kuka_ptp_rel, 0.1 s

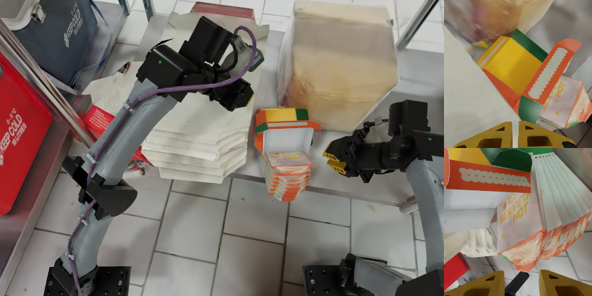R joints -10 73 63 -64 -37 36, 264 -273 196, 32 56 -77, -54 -56 -63, 18. L joints -41 134 156 -73 19 -2, 379 -73 287, 24 -64 -73, -76 -59 28, 0. Camera -34 -18 875, 43 0 -90, -1 -100 0

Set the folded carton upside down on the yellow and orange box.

R: PTP_REL {A1 3.61, A2 -3.19, A3 -3.00, A4 4.50, A5 5.11, A6 -2.47}
R: GRIP(22.5)
